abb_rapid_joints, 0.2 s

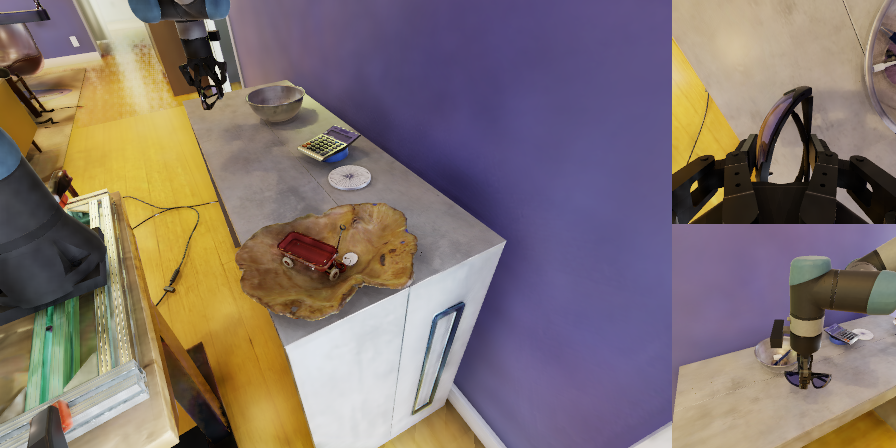R joints -137 -54 90 -125 -90 -15, 399 553 115, 0 0 -100, 85 -53 0, 44. Camera 222 -532 438, 36 67 -65, 86 -51 -6
MoveAbsJ [-137.1,-54.3,89.6,-125.2,-90.1,-15.0], vmax, fine, tool0;
g_MoveTo 44.3;

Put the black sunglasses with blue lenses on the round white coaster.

MoveAbsJ [-149.4,-56.2,94.0,-127.7,-90.1,-27.3], vmax, fine, tool0;
g_MoveTo 4.2;
